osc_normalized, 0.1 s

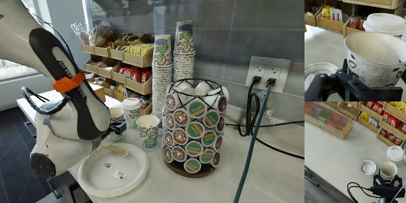R 576 -132 79, 97 5 -23, 6 -100 3, 78. Camera 52 -484 447, 85 31 -42, 33 -94 -2

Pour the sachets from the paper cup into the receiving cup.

[-0.001, 0.002, -0.007, -0.006, 0.000, 0.004, -0.78]
